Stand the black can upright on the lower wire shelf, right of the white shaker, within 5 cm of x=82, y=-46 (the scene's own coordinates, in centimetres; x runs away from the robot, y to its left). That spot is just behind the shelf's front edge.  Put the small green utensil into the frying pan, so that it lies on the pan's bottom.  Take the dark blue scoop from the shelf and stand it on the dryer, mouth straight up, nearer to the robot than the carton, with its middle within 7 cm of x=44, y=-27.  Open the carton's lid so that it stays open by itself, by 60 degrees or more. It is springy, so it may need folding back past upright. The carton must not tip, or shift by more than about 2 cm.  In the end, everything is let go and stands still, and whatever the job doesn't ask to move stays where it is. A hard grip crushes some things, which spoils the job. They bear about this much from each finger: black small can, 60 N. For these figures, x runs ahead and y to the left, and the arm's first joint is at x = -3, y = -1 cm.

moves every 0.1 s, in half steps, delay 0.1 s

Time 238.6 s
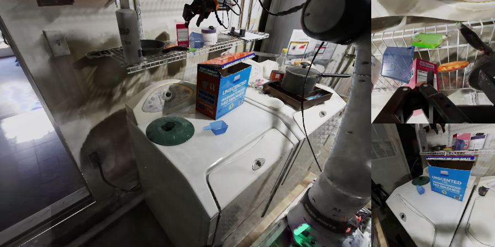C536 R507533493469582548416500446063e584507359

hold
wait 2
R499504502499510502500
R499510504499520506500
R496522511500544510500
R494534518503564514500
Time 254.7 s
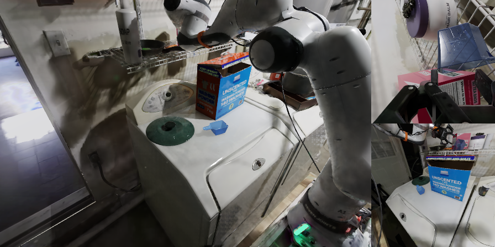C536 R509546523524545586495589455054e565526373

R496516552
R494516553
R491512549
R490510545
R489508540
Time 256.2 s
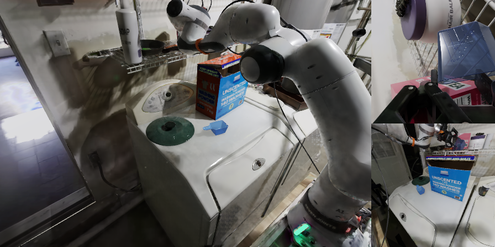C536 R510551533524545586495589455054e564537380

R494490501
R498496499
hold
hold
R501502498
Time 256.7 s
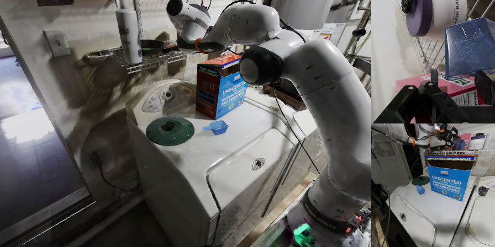C536 R509550533522544587495590456054e563538381

R501504498
R501504498
R501504498
R501502498
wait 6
R502494500499500496490
R500490502498498492490
R501482506497496488476
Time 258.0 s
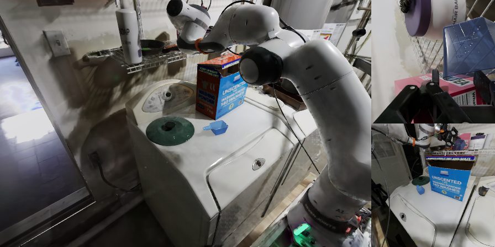C536 R509550533522544587496590456043e564538381

R500476510496494484484
R501476512496494484482
R501482512497496486492
R500494510498500490473
R500500508499502494478
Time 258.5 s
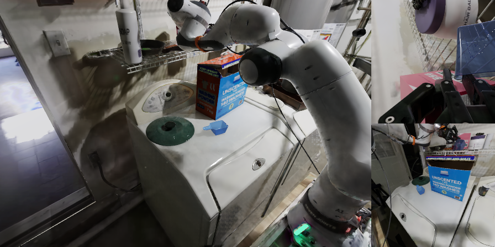C536 R509546534521544587504589455019e564539382

R499502506499502496480
R501502504499502496491
R499506504500502498494
R497512505498502500495
R497512507
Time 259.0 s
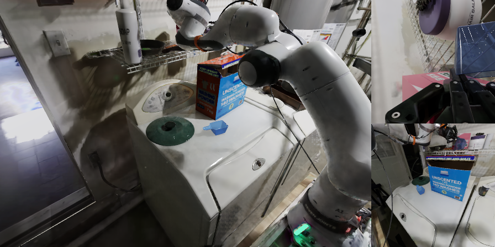C536 R509545534523544587506589454004e563540382

R497512507
R497512507
R497512507
R497512507
R497512507
R497502507
R499492506
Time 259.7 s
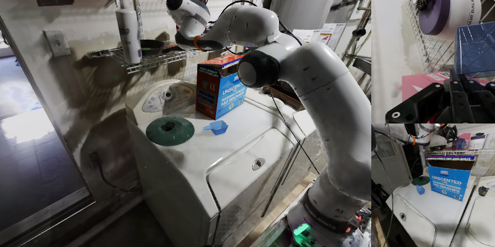C536 R509545534523544587505589454003e563541383

R505468503
R510446500
R519426495
R529416493
R539424483
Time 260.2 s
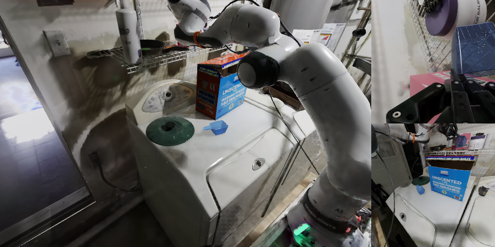C536 R510538533522544587504589454002e564540383

R546432469
R545448465
R539460464
R526474471
R515484476
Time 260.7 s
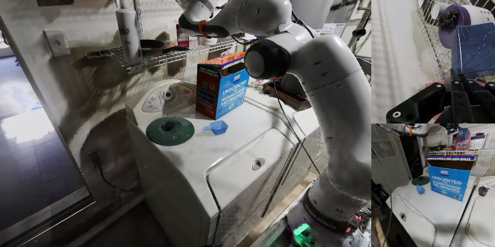C536 R516530531522545586504588453001e567533380

R509490484
R505490486
R506486490505502497498
R506482490505502497498
R506482492
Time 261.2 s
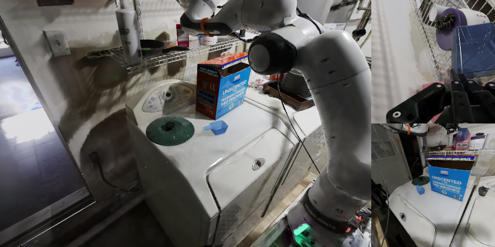C536 R517530529522545586506588453001e568529378

R505486495
R503492497
hold
hold
R499504502
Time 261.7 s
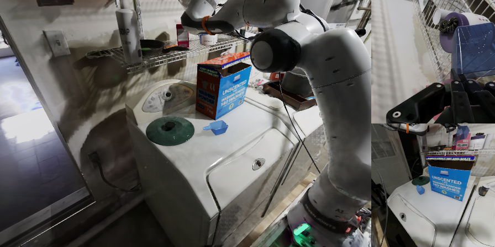C536 R518528528523544587505588454001e568527376

hold
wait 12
R517498492496500507498
R536500479491502514498
R579500453481504531498
R620506425468506548498
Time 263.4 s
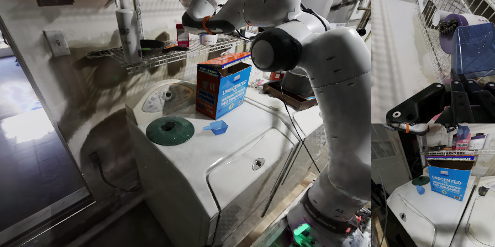C536 R521528528523546586501588453001e572524374

R649508398460506559498
R658508377455506564498
R654514359453504564498
R644520351453500564498
R636524353455498564498
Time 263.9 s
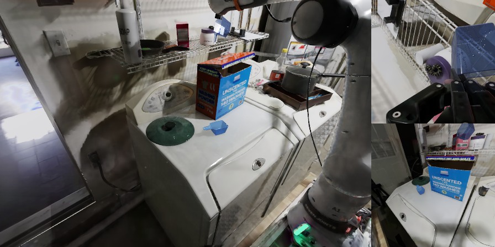C536 R551526516508569572464569437001e588507361

R635524356457498563498
R630528361459498561498
R624530364460498559498
R610540372466496555498
R595548379470496554498
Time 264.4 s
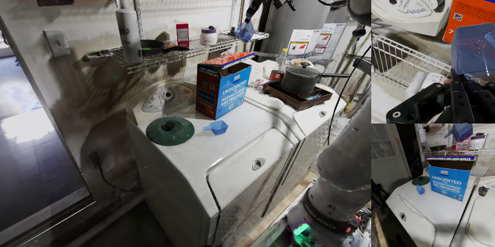C536 R580529497481582554439533428001e603498345

R575566390475496551498
R560578398480494548498
R540594408486494544498
R527606414491494541498
R512622421496496538498
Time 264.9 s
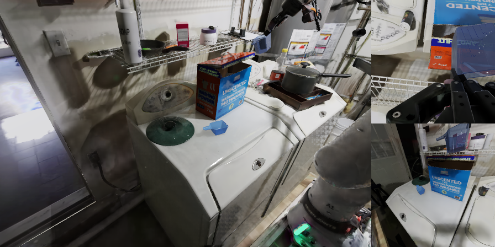C536 R597544483459580544430504428001e610496335

R502632430504496534498
R492646438511498530498
R485656444515500527498
R480662447516500525498
R478662450516502523498
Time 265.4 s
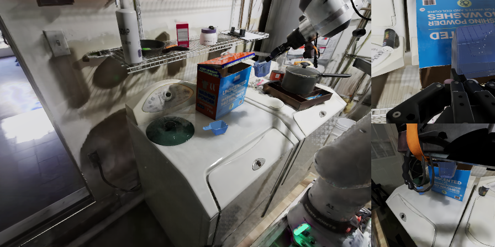C536 R600573474446571546429491430001e613496332

R479660456517502521498
R486658464517502519498
R488650474516502515498
R492642485515502511498
R491622496512498507498
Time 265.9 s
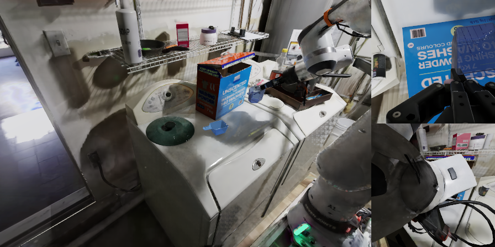C536 R599605465440561552427485433001e611497339

R487606505512496506498
R487582513511494504498
R488566517511494502498
R488540521511494502498
R491520525513496501498
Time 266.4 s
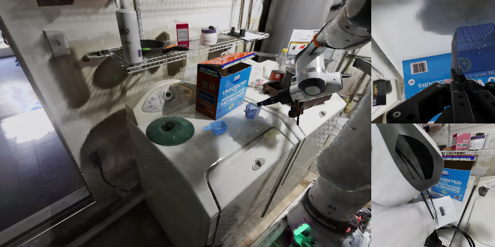C536 R598624462439560552427484434001e607500351

R492500527513496503498
R492488527513496503498
R491482525513496503498
R491482523511496504498
R490482521511496504498
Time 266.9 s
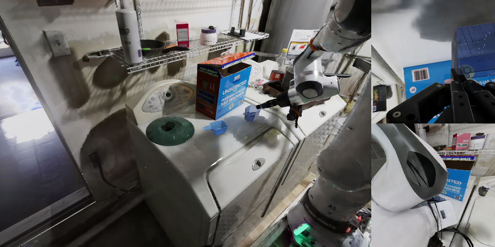C536 R599627463440560552427484433001e605502355

R490482521511496504498
R494486518511496502498
R496492511506498501498
R499498504
hold
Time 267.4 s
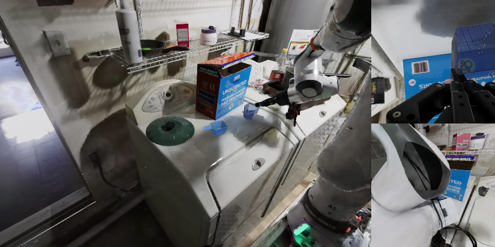C536 R598624465438557554428487431001e605502355

hold
hold
hold
R498502499
R498504499
R500510500
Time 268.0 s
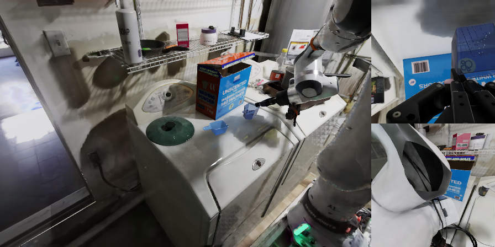C536 R597625465438557554428487431001e605502356

R500516500
R500516500
R500516500
R500514500
R500510502
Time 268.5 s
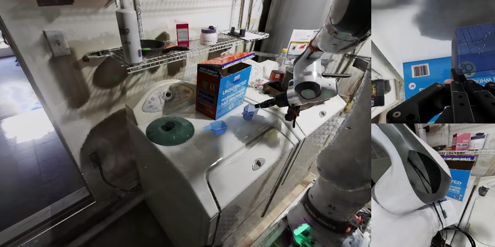C536 R597627465438557554428487432001e605503357

R502508501
R502508500
R502508500
R502508500
R502508500
R502508500
R502508500
R502508500
R500500500
R500500500500500500498
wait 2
R500500500500500500518
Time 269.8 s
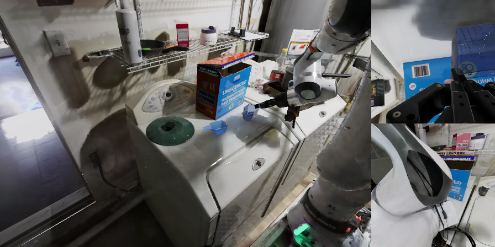C536 R597627466438556554428487431001e604503358

R500500500500500500518
R500498500500500500516
R499492502500500500506
R499488502
R499488502
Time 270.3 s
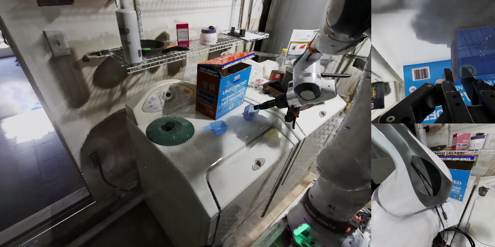C536 R597628466438557554429487431019e604503359

R498490500
R500492498
R499492496
R499494496
R499494496
R499494494
R499496494
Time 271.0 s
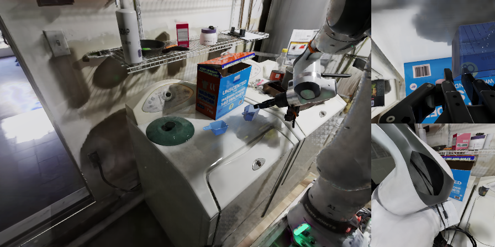C536 R597627466438557554429487431019e604503358

R499498494
R498502492
R500504492
R501504494
hold
